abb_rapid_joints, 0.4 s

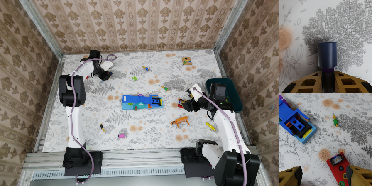R joints -12 58 37 -34 -36 -39, 263 -252 149, 56 49 -67, 65 -76 -1, 56. L joints -8 137 108 -42 14 36, 525 216 18, 29 -26 -92, -69 -72 -1, 12. Camera -138 -9 939, 49 1 -87, -3 -100 -2
T_ROB_R: MoveAbsJ [-12.1,57.9,36.8,-33.8,-36.1,-39.0], vmax, fine, tool0;
T_ROB_R: g_MoveTo 55.8;
T_ROB_L: MoveAbsJ [-8.3,136.5,107.9,-41.9,13.8,36.4], vmax, fine, tool0;
T_ROB_L: g_MoveTo 12.0;

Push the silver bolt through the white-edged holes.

T_ROB_R: MoveAbsJ [-6.6,73.5,53.5,-43.3,-39.7,-24.6], vmax, fine, tool0;
T_ROB_R: g_MoveTo 56.1;
T_ROB_L: MoveAbsJ [-8.4,132.4,107.8,-43.4,25.4,26.1], vmax, fine, tool0;
T_ROB_L: g_MoveTo 0.0;
